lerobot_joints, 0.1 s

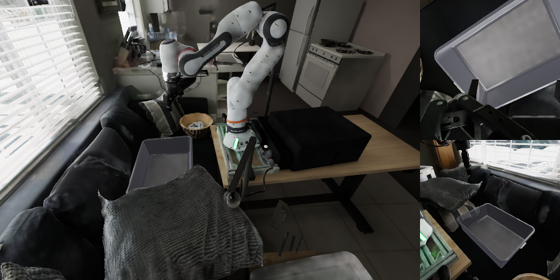R joints -2 -36 0 -157 -8 123 35, 347 -37 579, 3 -11 -99, 55 83 -7, 87. Camera 253 974 1078, -8 -80 -59, -99 10 0
{"j1.pos": -1.9, "j2.pos": -36.2, "j3.pos": -0.3, "j4.pos": -157.1, "j5.pos": -8.2, "j6.pos": 122.6, "j7.pos": 35.2, "grip.pos": 99}

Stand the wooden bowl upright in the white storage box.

{"j1.pos": -10.8, "j2.pos": -13.8, "j3.pos": -2.0, "j4.pos": -144.4, "j5.pos": -15.9, "j6.pos": 129.4, "j7.pos": 35.1, "grip.pos": 100}
